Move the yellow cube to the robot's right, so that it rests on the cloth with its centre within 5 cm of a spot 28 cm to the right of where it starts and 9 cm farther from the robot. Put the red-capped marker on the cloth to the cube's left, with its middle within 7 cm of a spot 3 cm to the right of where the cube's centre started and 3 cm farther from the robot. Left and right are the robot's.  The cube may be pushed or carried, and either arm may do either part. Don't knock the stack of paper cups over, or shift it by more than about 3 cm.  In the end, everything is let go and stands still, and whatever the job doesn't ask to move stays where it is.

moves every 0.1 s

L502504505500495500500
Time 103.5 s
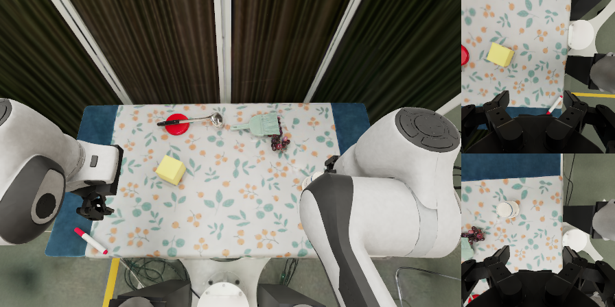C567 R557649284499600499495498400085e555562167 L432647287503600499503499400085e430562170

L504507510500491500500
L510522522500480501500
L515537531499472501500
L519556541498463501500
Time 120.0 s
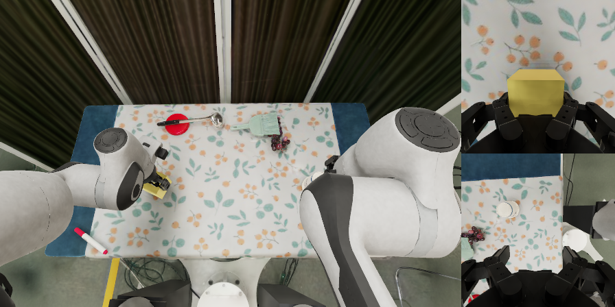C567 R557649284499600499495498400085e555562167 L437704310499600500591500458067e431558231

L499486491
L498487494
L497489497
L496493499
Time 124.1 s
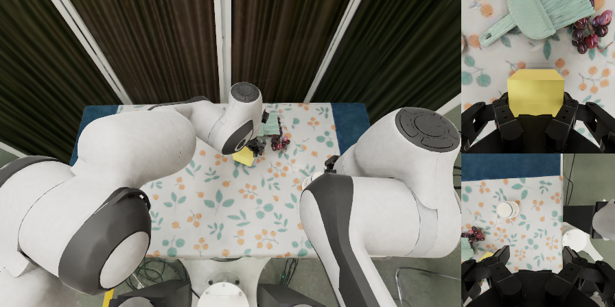C567 R557649284499600499495498400085e555562167 L513707341504600498590495457067e452581263

L505506510502499505490
L502503509502499505490
L500499508502499505490
L498497507503499505490
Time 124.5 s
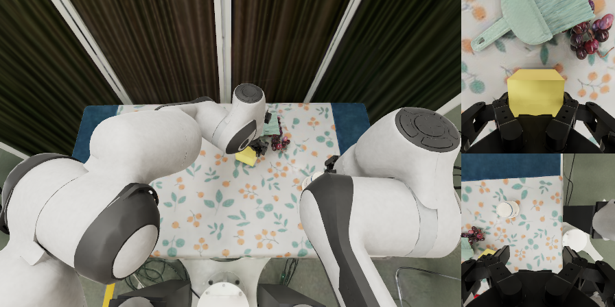C567 R557649284499600499495498400085e555562167 L516710343504600497590495457067e453584265

L497498506503499506490
L496499505502500506490
L496500504502500505490
L496501504502500505490
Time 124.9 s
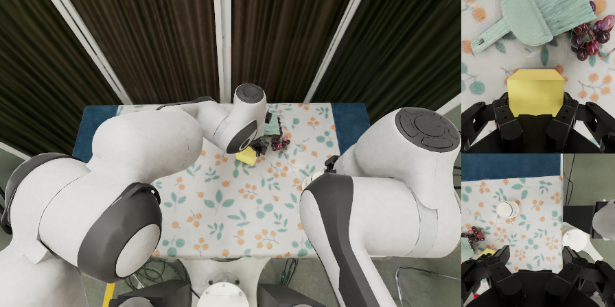C567 R557649284499600499495498400085e555562167 L516710343504600498590496457067e454584265

L496502504502500505490
L496502504502500505490
L496503504502500505490
L496503504502500505490
L496503504502500505490
L496503504502500505490
L496503504502500505518
L496503504502499504518
L496502503501499503518
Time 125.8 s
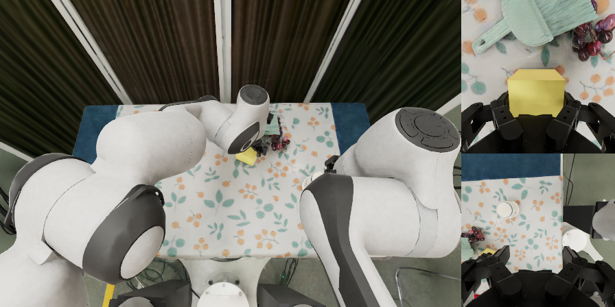C567 R557649284499600499495498400085e555562167 L516711343501600499590498457072e455584265

L496502503501499502513
L498498503
L500494501
L502493500
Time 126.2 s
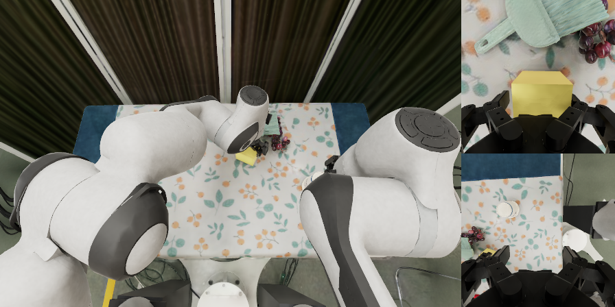C567 R557649284499600499495498400085e555562167 L515712345500600500590500457085e455586266

L501494498
L500495497
L498496497
L497496497
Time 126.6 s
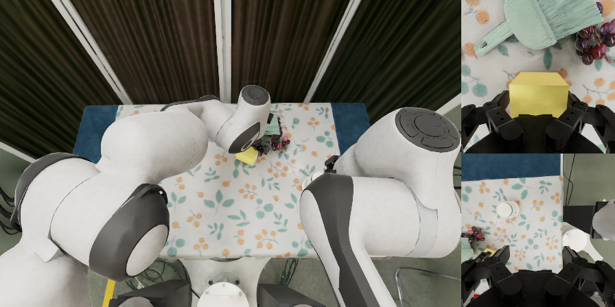C567 R557649284499600499495498400085e555562167 L516712345500600500591500457085e456585266

L497497498
L497498498
L497499497
L498500497
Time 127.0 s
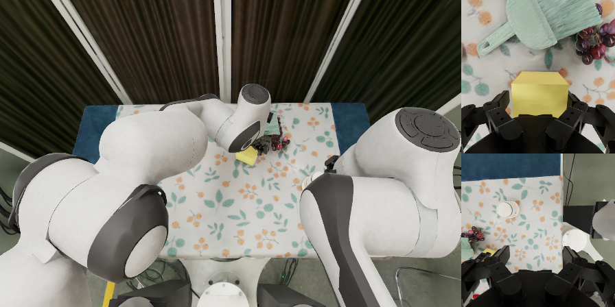C567 R557649284499600499495498400085e555562167 L515711345499600500591501458085e456585265

L498501497
L498501497
L499500498
hold
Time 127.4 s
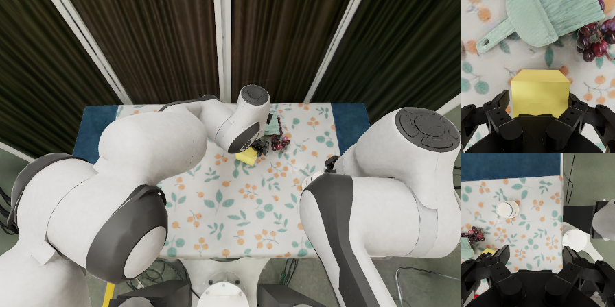C567 R557649284499600499495498400085e555562167 L515711344499600499590501457085e456585265

hold
hold
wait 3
L502494500
L504486500
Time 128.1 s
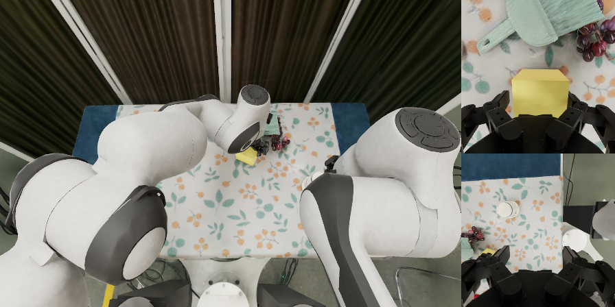C567 R557649284499600499495498400085e555562167 L515710344499600500590501457085e455584264

L504472499
L505460497
L501454493498501500500
L497452489498503499500
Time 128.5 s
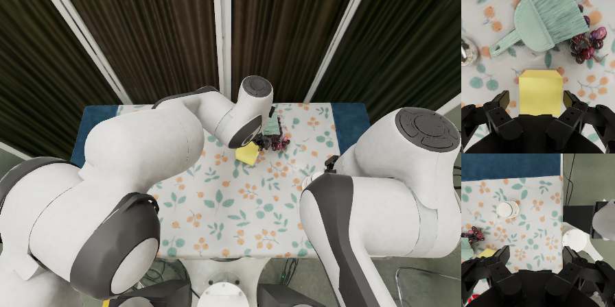C567 R557649284499600499495498400085e555562167 L515700345499600502590502457085e454580261

L483460480497508499500
L468469471497513499500
L448481460496520499500
L434489452497524498500
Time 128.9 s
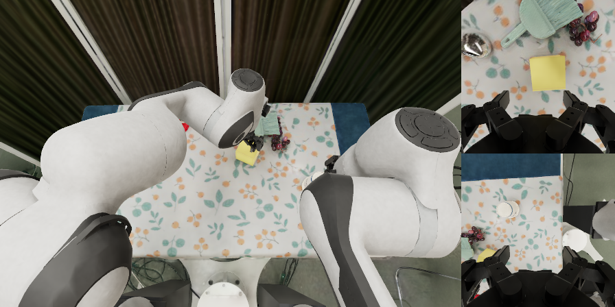C567 R557649284499600499495498400085e555562167 L506691340498600501584503446085e449571252

L427494448498527498500
L424496445499528497500
L425496444499529498500
L427495444500529498500
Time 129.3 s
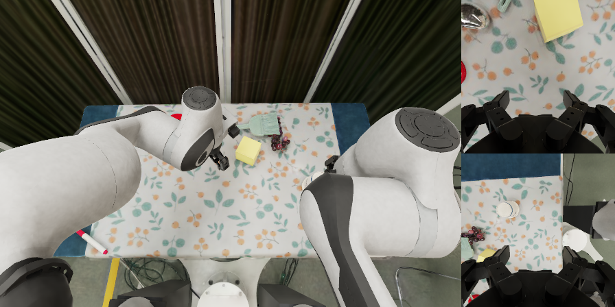C567 R557649284499600499495498400085e555562167 L482691325499600500566500425085e440561239

L429495446500529498500
L430494448501529498500
L430494450501529498500
L429494451502529498500
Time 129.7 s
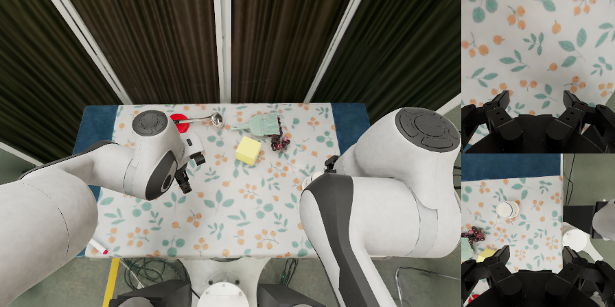C567 R557649284499600499495498400085e555562167 L459691310500600498541499409085e436556222

L428494452502529498500
L428494453502529498500
L429494454502529498500
L430494455502529498500
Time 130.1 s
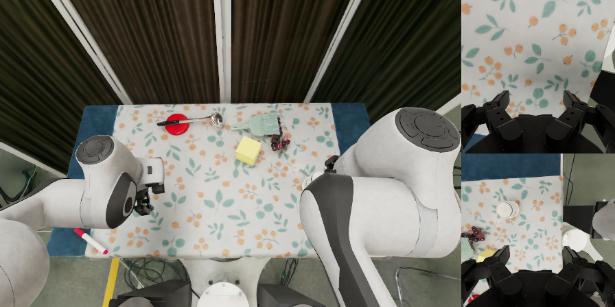C567 R557649284499600499495498400085e555562167 L436691295501600498513498401085e433554207

L431494456502529498500
L429493456502529499500
L430494458501529499500
L431494458501529499500
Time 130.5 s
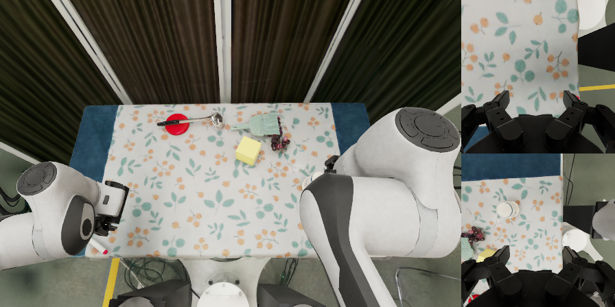C567 R557649284499600499495498400085e555562167 L414691281502600499484499401085e431555194

L437499462500526499500
L443503466500524500500
L452508472500520500500
L457512477500518500500
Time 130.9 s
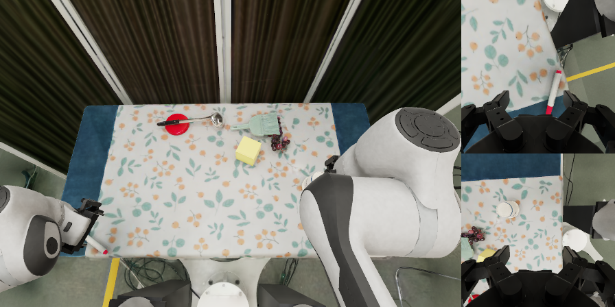C567 R557649284499600499495498400085e555562167 L398693270503600499463500407085e430556189

L463514483500515501500
L466517486499514501500
L471518489499511501500
L474518491498510501500
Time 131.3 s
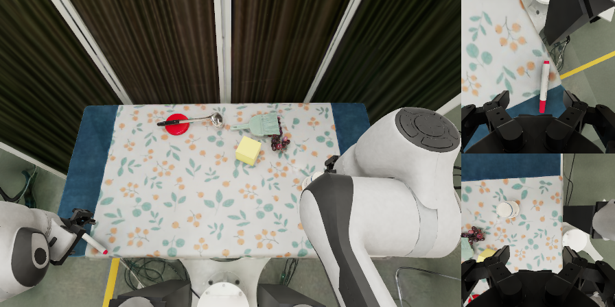C567 R557649284499600499495498400085e555562167 L391697265503600500453501412085e428555190

L477516493498508501500
L479513495498506501500
L482509497498505501500
L483506498498504501500
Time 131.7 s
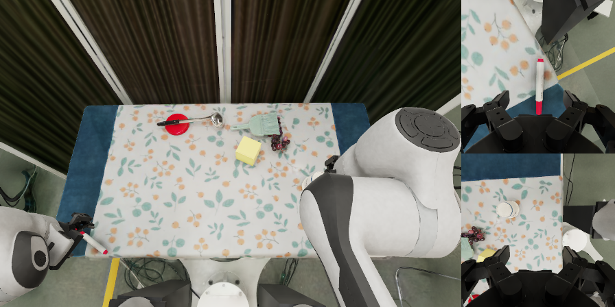C567 R557649284499600499495498400085e555562167 L388700263503600500449501414085e426555194

L484503500498504501500
L485502501498503502500
L485502501498503502500
L485502502498502502500
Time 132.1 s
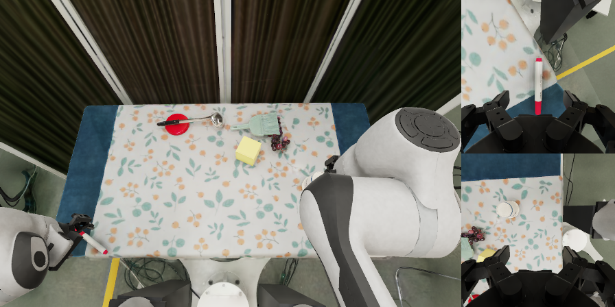C567 R557649284499600499495498400085e555562167 L388700263503600499448501414085e426555195

L486502502
L489502502
L494501501
L498501501
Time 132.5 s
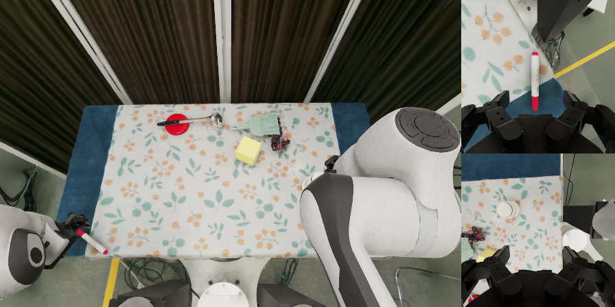C567 R557649284499600499495498400085e555562167 L384701263502600497447499415085e425554198

hold
L502499501
L503498501
L503498501
L503498501
L503498501
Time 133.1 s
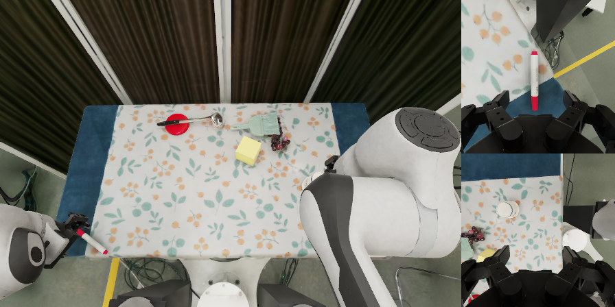C567 R557649284499600499495498400085e555562167 L384701263502600497447498415085e424554199

L503498500
L502498500
L502498500
L502498500
L502504500
L502510501
L502521501
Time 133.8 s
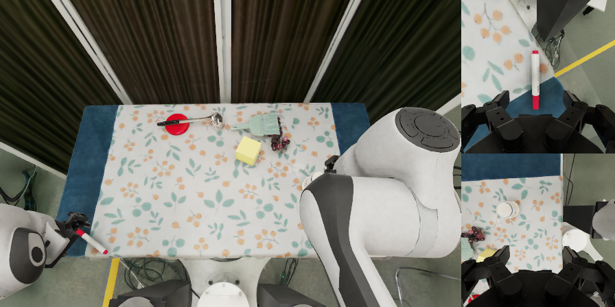C567 R557649284499600499495498400085e555562167 L384701264501600498447499415085e424554200

L502532501
L502540499
L500544498497499498500
L498541496497500499500
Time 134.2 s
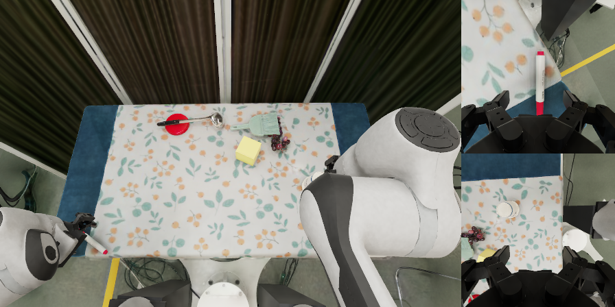C567 R557649284499600499495498400085e555562167 L386709265503600501448502415085e420555210

L495535496496500500500
L492525497496500501500
L491517499497500501500
L491510501
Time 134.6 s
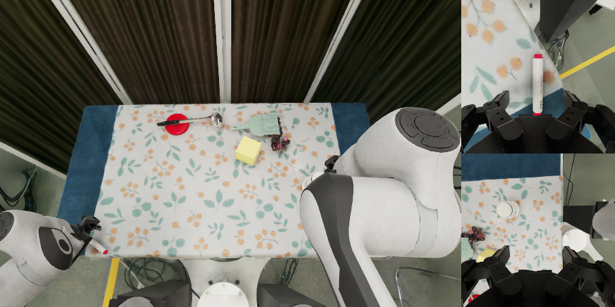C567 R557649284499600499495498400085e555562167 L386715264503600499448501415085e418556222

L493507502
L495506501
L496506501
L496506501498500501460
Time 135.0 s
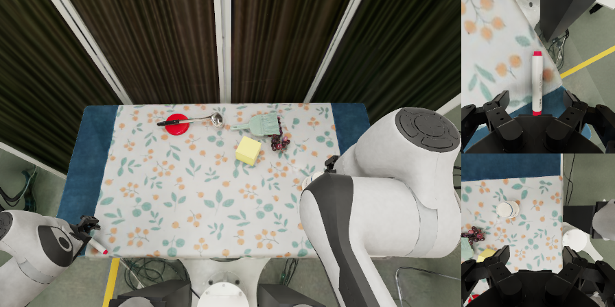C567 R557649284499600499495498400085e555562167 L385715264503600499448501415084e418556223

L497505500498501501460
L498504500499500501460
L498502499499500501460
L499500499500499500460
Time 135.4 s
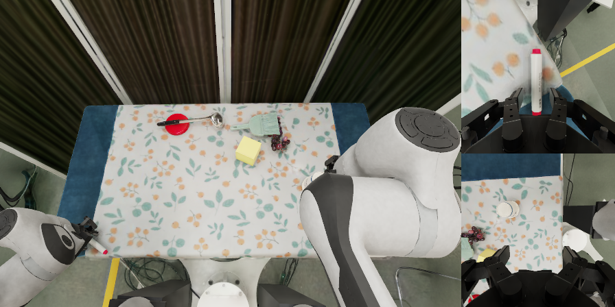C567 R557649284499600499495498400085e555562167 L385717264502600498447499415043e418557227

L500499500500499500460
L500498500501499500471
L500498500501499500484
L501498500500499500484
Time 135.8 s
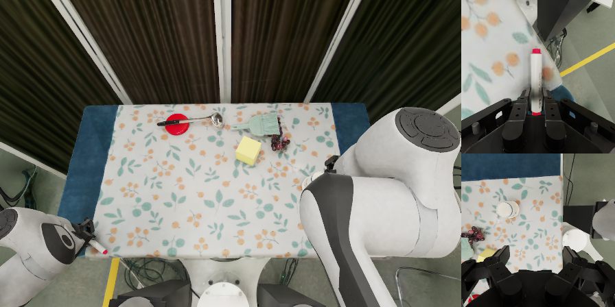C567 R557649284499600499495498400085e555562167 L384717264502600497447499415016e418557227

L501498499500499500484
L501498500
L502498500
L502498500
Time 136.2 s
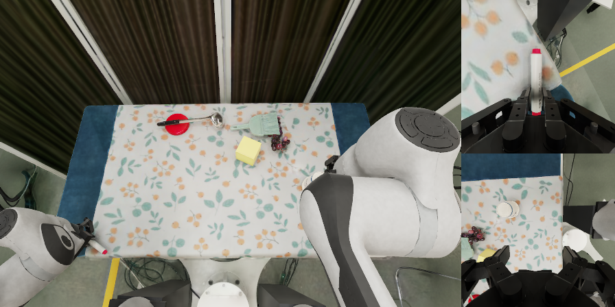C567 R557649284499600499495498400085e555562167 L384717264501600497448498415016e418557227

L502498500
L502491500
L502483500
L503472500
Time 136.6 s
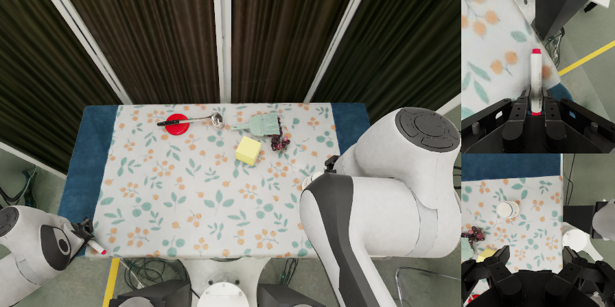C567 R557649284499600499495498400085e555562167 L384716264500600496447496415016e418557223

L504463500502499498490
L503463500503499498490
L502465499503499498490
L502476497
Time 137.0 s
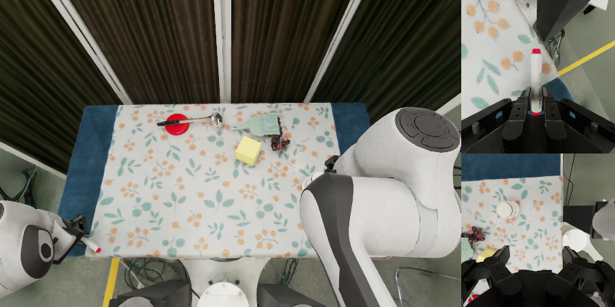C567 R557649284499600499495498400085e555562167 L384707265501600497447497415016e419555210

L504487495
L505495494
L504499494
L503500494
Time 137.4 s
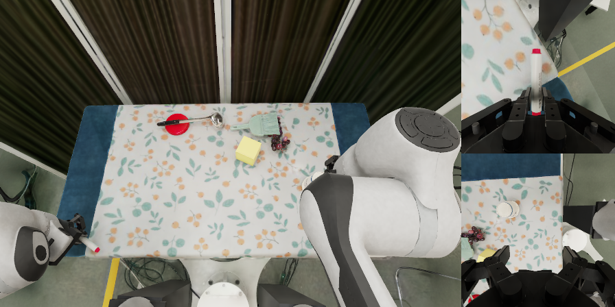C567 R557649284499600499495498400085e555562167 L384704265502600498448499415016e420554204

L502499495
L502499496
L501498498
L501498499
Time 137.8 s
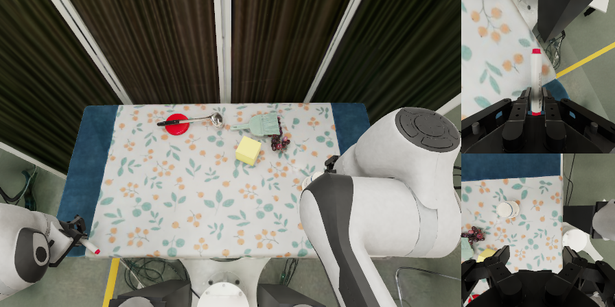C567 R557649284499600499495498400085e555562167 L384705264502600497448499415016e421554204

hold
hold
hold
hold
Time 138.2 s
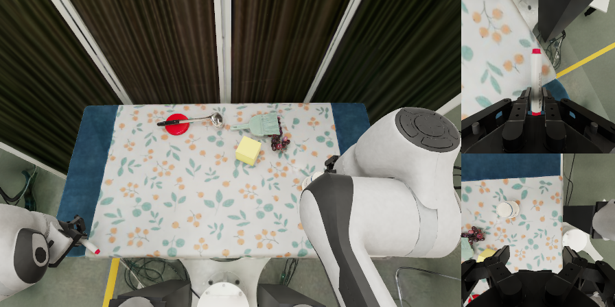C567 R557649284499600499495498400085e555562167 L385704264502600498448499415016e421554202

L504501504
L508501508
L520501519
L531501529
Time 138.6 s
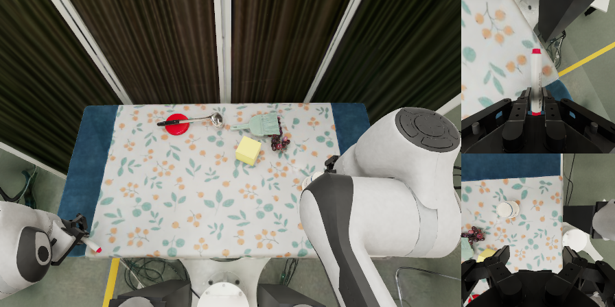C567 R557649284499600499495498400085e555562167 L387704266501600498447499415016e422554203

L544501542
L552502550
L554503556
L553504559
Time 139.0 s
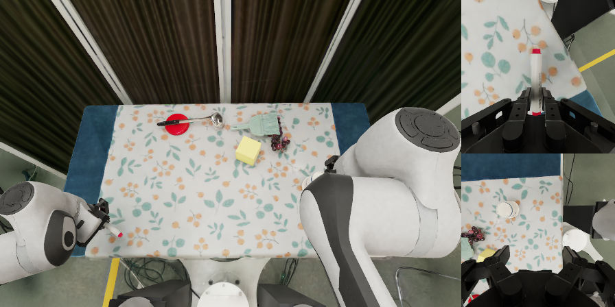C567 R557649284499600499495498400085e555562167 L403702278502600500447501415016e423554206

L551507559
L550510559
L550513560497499500490
L551514560496499500490
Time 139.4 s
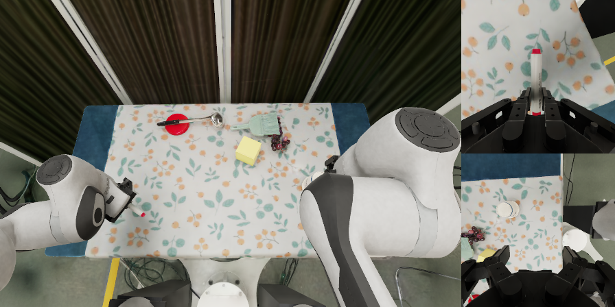C567 R557649284499600499495498400085e555562167 L419700294502600501447502415016e427554216

L553515561496499500490
L554515561497499500490
L553515559497499500490
L551516556497499500490
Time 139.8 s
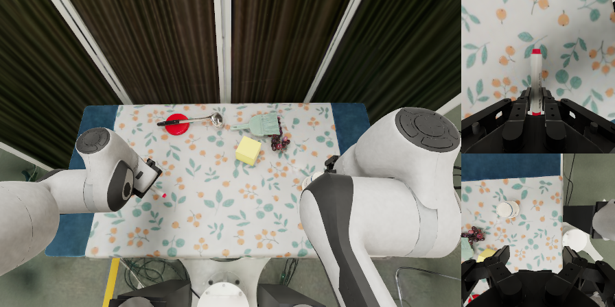C567 R557649284499600499495498400085e555562167 L434700309502600500447501416016e431557227

L546518550497499500490
L543520546497499500490
L537525540497499499490
L534529536498498499490
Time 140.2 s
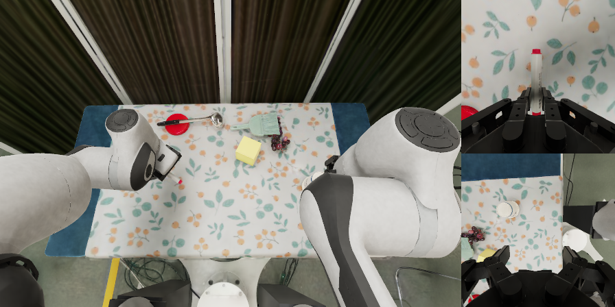C567 R557649284499600499495498400085e555562167 L445701321501600500446500416016e436560237

L529533531
L526535527
L522535524
L520533521
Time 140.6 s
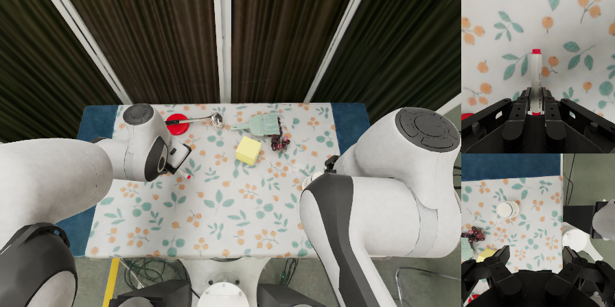C567 R557649284499600499495498400085e555562167 L450707326501600498447499415016e438564244

L517530519
L515526517
L513522514
L511519512
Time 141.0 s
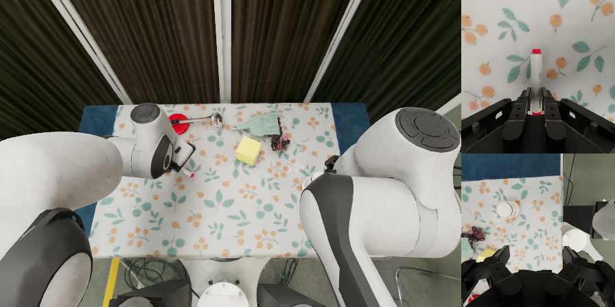C567 R557649284499600499495498400085e555562167 L452710328501600498447498415016e440566248

L510520510
L510521509
L510522509
L509523509
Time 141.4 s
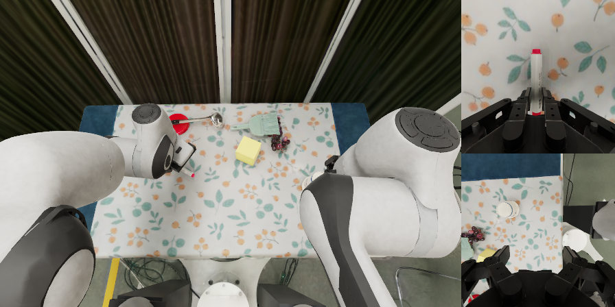C567 R557649284499600499495498400085e555562167 L452711328501600498447499415016e440567249

L509522509
L509521509
L509519509
L509518509
